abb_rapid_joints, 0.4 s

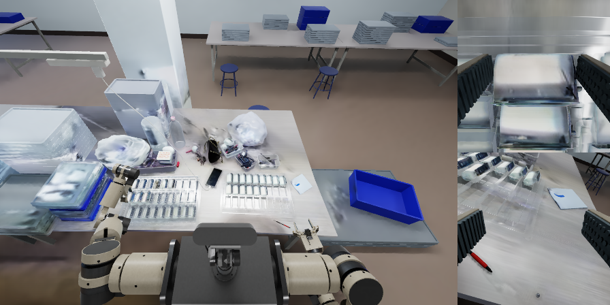R joints 47 -94 77 119 -55 -12 -152, 295 -436 121, 94 2 -35, 12 -95 28, 76. L joints -129 -65 113 -77 -24 109 -103, 468 633 74, 0 19 -98, 100 2 0, 68. Camera -104 0 1184, 65 -1 -76, 0 -100 2
T_ROB_R: MoveAbsJ [47.5,-94.3,77.2,119.0,-55.0,-11.5,-152.2], vmax, fine, tool0;
T_ROB_R: g_MoveTo 75.6;
T_ROB_L: MoveAbsJ [-129.2,-64.7,113.2,-77.1,-23.9,109.2,-102.7], vmax, fine, tool0;
T_ROB_L: g_MoveTo 67.8;

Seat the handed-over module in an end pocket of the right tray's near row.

T_ROB_R: MoveAbsJ [67.9,-94.2,53.6,124.8,-49.6,-53.8,-150.5], vmax, fine, tool0;
T_ROB_L: MoveAbsJ [-133.0,-67.1,114.1,-84.3,-24.8,119.1,-106.5], vmax, fine, tool0;
T_ROB_L: g_MoveTo 56.8;
